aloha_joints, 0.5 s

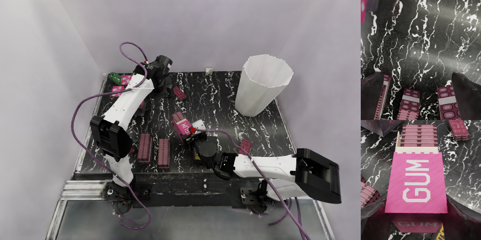R joints 70 84 38 35 39 7, 234 40 178, 85 50 -16, 51 -86 1, 54. L joints -24 107 111 -70 -19 -36, 394 179 218, 47 16 -87, 30 -95 -1, 84. Camera -103 45 850, 51 4 -86, 3 -100 -2
[-0.424, 1.874, 1.937, -1.216, -0.334, -0.623, 0.91, 1.222, 1.467, 0.655, 0.609, 0.680, 0.120, 0.58]

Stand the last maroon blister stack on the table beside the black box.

[-0.633, 1.927, 1.920, -1.310, -0.497, -1.045, 0.91, 1.222, 1.467, 0.655, 0.609, 0.680, 0.120, 0.14]
